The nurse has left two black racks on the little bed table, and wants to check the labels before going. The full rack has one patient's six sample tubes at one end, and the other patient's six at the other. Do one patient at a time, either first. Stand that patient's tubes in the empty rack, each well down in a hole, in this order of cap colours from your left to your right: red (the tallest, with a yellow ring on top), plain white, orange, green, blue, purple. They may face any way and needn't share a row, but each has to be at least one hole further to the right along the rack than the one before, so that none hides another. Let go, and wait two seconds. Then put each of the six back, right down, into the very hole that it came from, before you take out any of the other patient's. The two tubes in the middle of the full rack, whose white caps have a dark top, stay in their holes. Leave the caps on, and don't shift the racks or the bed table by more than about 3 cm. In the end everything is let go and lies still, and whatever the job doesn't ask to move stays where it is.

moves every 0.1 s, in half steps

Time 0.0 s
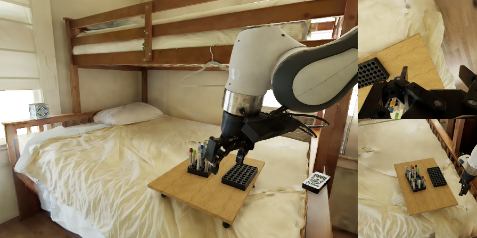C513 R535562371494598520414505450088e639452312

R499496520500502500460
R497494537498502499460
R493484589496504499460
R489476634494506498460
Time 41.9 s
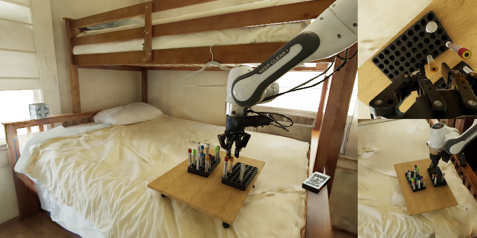C513 R558577434501600501404501472034e625459350

R466410540502514501500
R441428570502522504500
R414468608502532504500
R398506634503538503500
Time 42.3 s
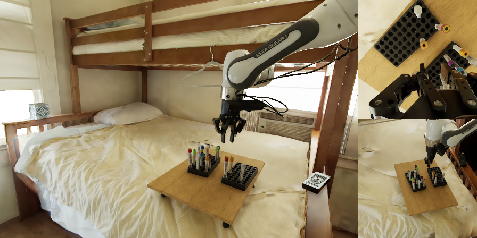C513 R552564442499600505401500484034e623460351

R393534643502542501500
R394548641502542501500
R407546623499538502500
R420538608500532500500
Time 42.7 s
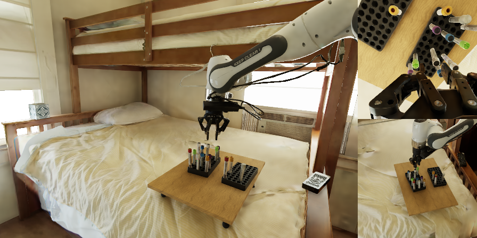C513 R540569459500600508400499504034e615470364

R439526582499522502500
R454518561499512502500
R469512540497506500500
R481508526
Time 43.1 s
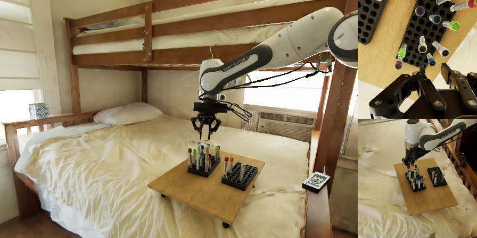C513 R534571467500600508401499511034e609478371

R487508515
R489508509
R491510508
R494510508
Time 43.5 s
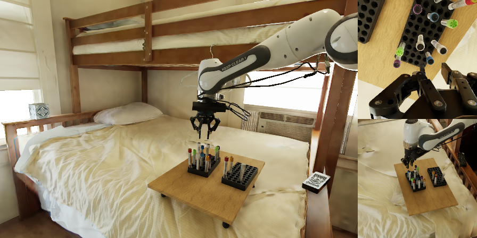C513 R533570467500600508401499511034e609479372

R494510508
R495508506
R497504503
hold
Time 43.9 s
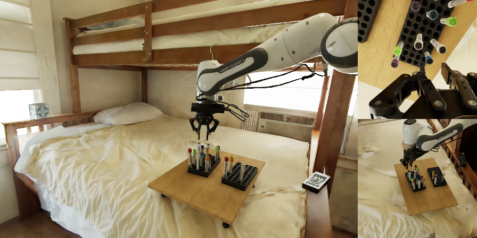C513 R533572469500600507401499512034e608481373

hold
R500496497
R501498496
R501498496
R503498497
R503498497
R503498497
R503498497
R501514498
R502530501
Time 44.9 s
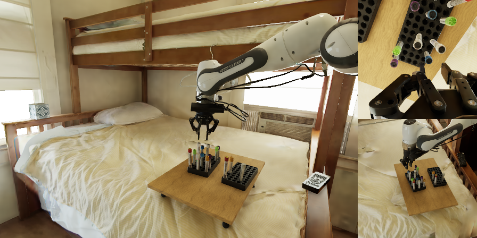C513 R532572469500600507401499512034e608482373

R500554503
R499574507
R498572509
R498562509
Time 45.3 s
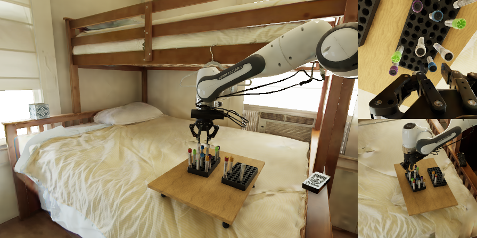C513 R533580468501600505401501512034e607483375

R498538509
R496518507506500502500
R496508507506500502500
R496504507506500502500
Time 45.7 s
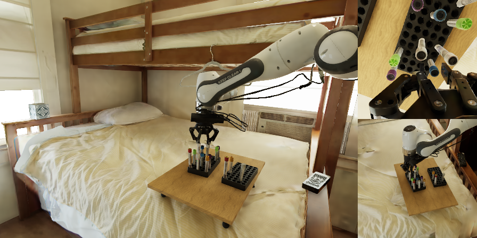C513 R533583468501600505401500512034e606485376

R496504507
R496504507
R499504504
R500504503
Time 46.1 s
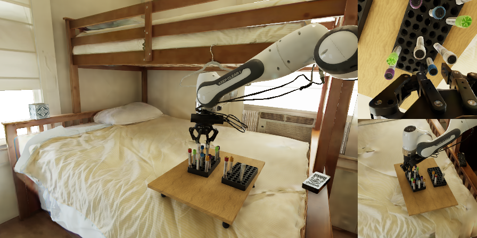C513 R533584469500600507401499511034e606485376

hold
hold
hold
hold
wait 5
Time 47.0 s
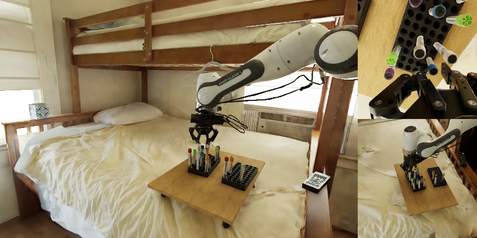C513 R533584469500600508401499512034e606484375

R501500498500500500466
R501500498500500500466
R503500497500500500469
R502498494500500500478
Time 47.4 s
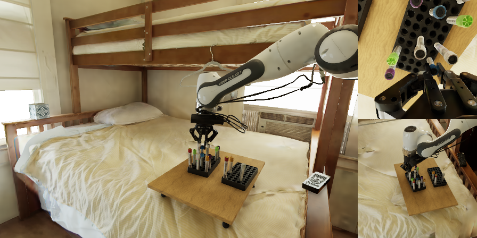C513 R533584469500600508401499512016e607484375

R504484493500500500485
R505470488500500500485
R504424493500500500485
R501384496
